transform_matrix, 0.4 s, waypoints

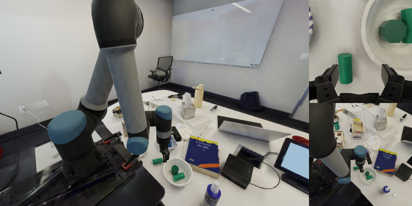R 335 -165 97, 0 -1 -100, -55 -84 1, 59. Camera -24 -466 663, 63 63 -45, 70 -71 -2
matrix: 0.835 -0.550 -0.005 0.335 -0.550 -0.835 -0.005 -0.165 -0.001 0.007 -1.000 0.097; gripper: 0.059

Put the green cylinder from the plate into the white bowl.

matrix: 0.840 -0.542 -0.031 0.328 -0.542 -0.840 0.020 -0.123 -0.037 0.000 -0.999 0.082; gripper: 0.060
